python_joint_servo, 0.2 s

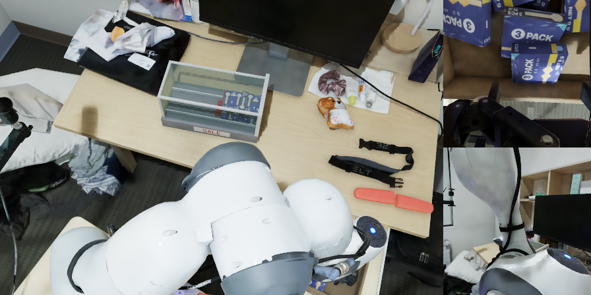R joints -47 38 -6 -127 -3 158 132, 281 -407 15, -15 4 -99, 0 -100 -4, 88. Camera 49 -212 1122, 39 17 -90, 40 -92 0
arm.servo_j([-0.817, 0.661, -0.101, -2.210, -0.047, 2.752, 2.297])
arm.gripper.move(0.088)

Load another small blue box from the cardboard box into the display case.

arm.servo_j([-0.803, 0.683, -0.115, -2.209, -0.056, 2.784, 2.312])
arm.gripper.move(0.087)
